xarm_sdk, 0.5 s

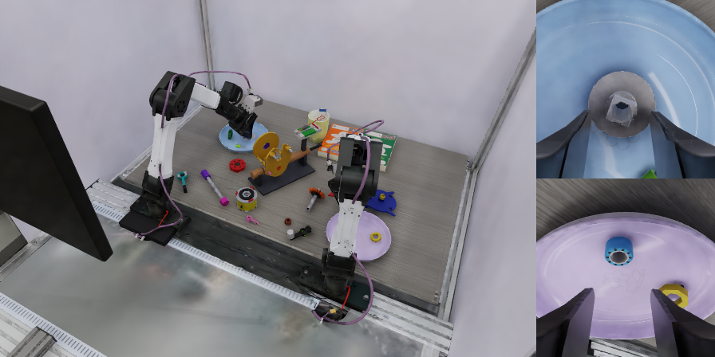R 242 -262 66, 0 -1 -100, 71 -70 0, 41. L 488 246 41, 62 -32 -72, -46 -89 0, 39. Camera -623 -412 1006, 65 33 -69, 45 -89 0
right.set_servo_cartesian([242.0, -262.2, 65.6, 179.8, 0.2, 45.2])
right.set_gripper_position(402)
left.set_servo_cartesian([488.1, 246.0, 41.0, -179.8, -44.0, -27.5])
left.set_gripper_position(386)

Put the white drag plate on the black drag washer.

right.set_servo_cartesian([241.8, -262.2, 65.5, 179.8, 0.3, 45.1])
right.set_gripper_position(390)
left.set_servo_cartesian([493.7, 244.1, 38.4, -179.6, -45.2, -27.6])
left.set_gripper_position(374)
